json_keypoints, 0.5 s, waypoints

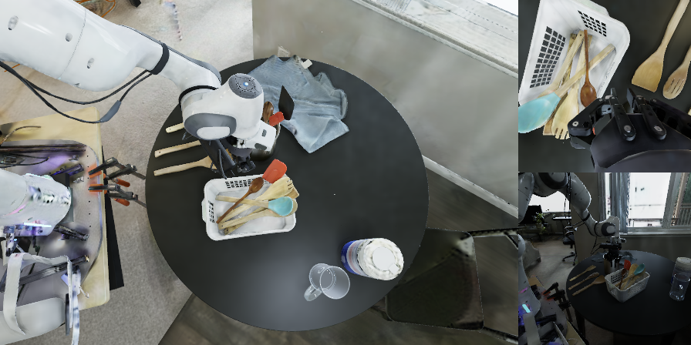R 590 -11 151, -16 -14 -98, -32 94 -9, 26. Camera 593 -284 938, 7 28 -96, 97 -23 0
{"arm": {"points": [609.0, 6.5, 268.0, 597.9, -32.4, 152.7, 583.0, 11.3, 148.7]}}

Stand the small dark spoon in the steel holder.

{"arm": {"points": [624.3, -62.7, 297.9, 619.4, -102.6, 182.5, 601.2, -60.5, 178.0]}}
